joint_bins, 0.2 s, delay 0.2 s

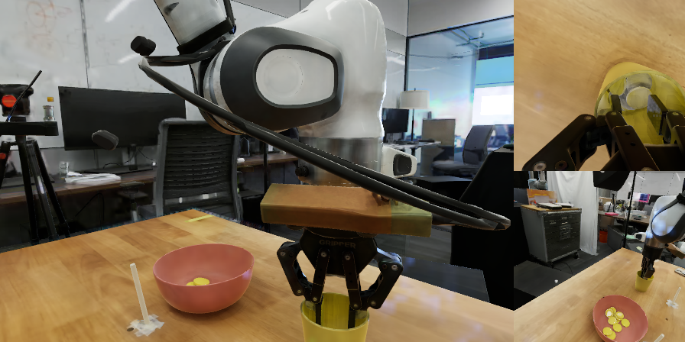R joints -3 29 -11 -121 11 150 -52, 560 -142 65, 1 0 -100, -51 86 0, 33. Camera 270 -352 296, 63 76 -14, 77 -64 -2

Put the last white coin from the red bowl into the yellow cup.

131 109 125 125 120 112 133 156
